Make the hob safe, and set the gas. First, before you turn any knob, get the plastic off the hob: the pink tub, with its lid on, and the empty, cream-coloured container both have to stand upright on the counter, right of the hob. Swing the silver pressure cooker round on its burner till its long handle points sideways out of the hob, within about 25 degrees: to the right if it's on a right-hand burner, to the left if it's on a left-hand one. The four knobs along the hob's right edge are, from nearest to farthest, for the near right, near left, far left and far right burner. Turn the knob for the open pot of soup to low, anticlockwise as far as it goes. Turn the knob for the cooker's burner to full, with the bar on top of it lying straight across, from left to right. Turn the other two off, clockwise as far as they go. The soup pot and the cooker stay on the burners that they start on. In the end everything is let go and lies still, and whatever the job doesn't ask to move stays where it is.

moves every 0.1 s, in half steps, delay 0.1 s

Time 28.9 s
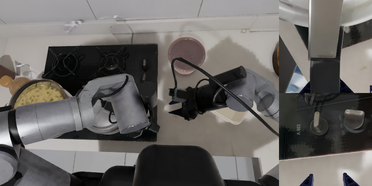C574 R510693283427569495507515599035e611651248 L486675268500600498535502594027e427583247

L514502563500464502500
L507502550500474502500
L501502534500484502500
L498502516500492502534
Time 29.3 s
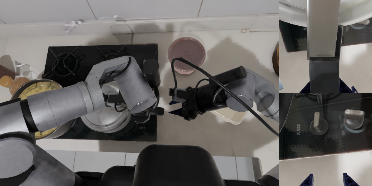C574 R510693283427569495507515599035e611651248 L489675280500600497512503599027e432584250

L497500506500498502534e495508511
L494502501500500502523e493508509
L494504499500502502505
L492504499
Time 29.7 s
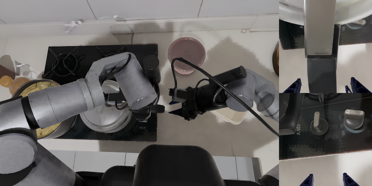C574 R510693283427569495507515599035e611651248 L490674281501600498511502599060e432585252

L494504499
L494504501
L496502498
L496502498
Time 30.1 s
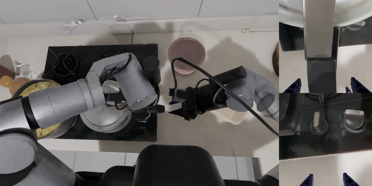C574 R510693283427569495507515599035e611651248 L489674281500600498511502599060e432585252

hold
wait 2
L500488500
L500478502
L504450502
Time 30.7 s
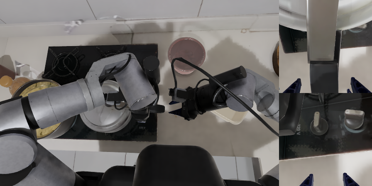C574 R510693283427569495507515599035e611651248 L488674280499600497511503599060e432585251

L506430499
L507424489
L506428477
L506450473
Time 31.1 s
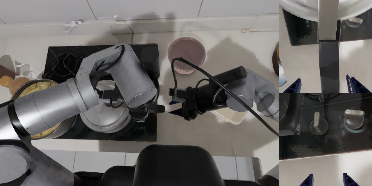C574 R510693283427569495507515599035e611651248 L488661278499600497511503599060e431583248

L504468476
L501486486
L503494494e496504504
L504498498
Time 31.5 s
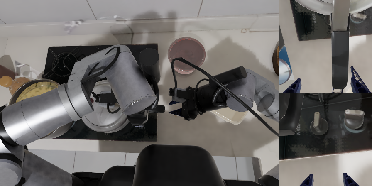C574 R510693283427569495507515599035e611651248 L488656275499600498511502599060e430581245

hold
hold
hold
L503510508
L505520516
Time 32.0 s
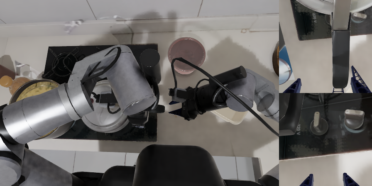C574 R510693283427569495507515599035e611651248 L489656275499600498511502599060e430582246

L506544524498504500500
L505560528
L502570518
L501572506
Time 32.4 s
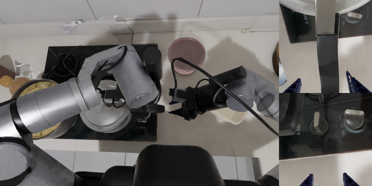C574 R510693283427569495507515599035e611651248 L490665280500600498513502599060e431584250

L498556500
L496538498
L498520498500500500494
L498510498500500502494
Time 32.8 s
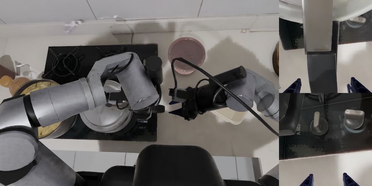C574 R510693283427569495507515599035e611651248 L490674280500600497513503599059e432586253

L500504500500500500487e495508509
L500502500500500500487e495508509
L498500496500502500487
L495500494500504500487
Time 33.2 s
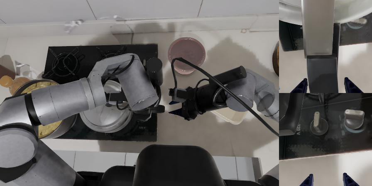C574 R510693283427569495507515599035e611651248 L490675280500600498514502599043e431587254

L491498491500506500487
L487498487500508500487
L489500489500508500487
L491500491500506502487
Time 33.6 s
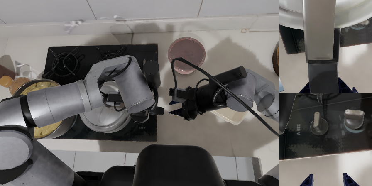C574 R510693283427569495507515599035e611651248 L488675278500600498518502598027e429587253

L493500495500504502533
L494500497498502502534
L498500500500500500525
L500500500500500500506
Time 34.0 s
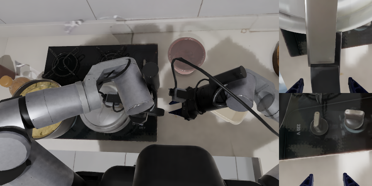C574 R510693283427569495507515599035e611651248 L487675278499600498520502598057e429587253

hold
hold
L500488500
L500478500
L504452500
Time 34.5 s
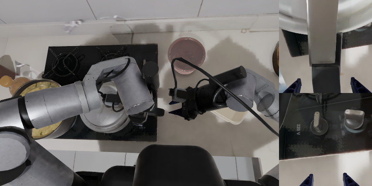C574 R510693283427569495507515599035e611651248 L487674277499600497520503598059e429586252

L504432500
L505426489
L504430478
L502450474
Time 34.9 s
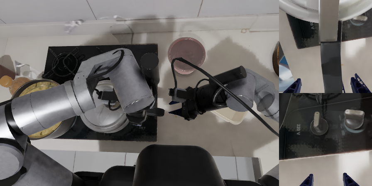C574 R510693283427569495507515599035e611651248 L487659275498600497520503598059e428584248

L502468478
L501486486
L499496494
hold
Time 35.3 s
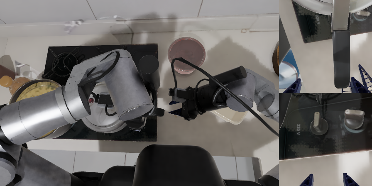C574 R510693283427569495507515599035e611651248 L487655272499600498520502598059e427582246

hold
hold
hold
hold
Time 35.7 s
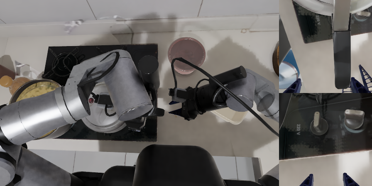C574 R510693283427569495507515599035e611651248 L487656272499600498520502598059e427582246

hold
hold
hold
hold
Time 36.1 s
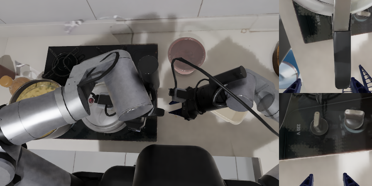C574 R510693283427569495507515599035e611651248 L487655272499600498520502598059e427582246

hold
hold
hold
hold
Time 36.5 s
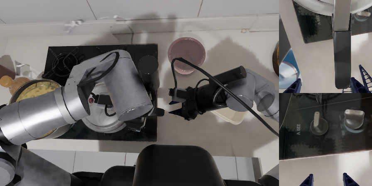C574 R510693283427569495507515599035e611651248 L487655272499600498520502598059e427582246

done
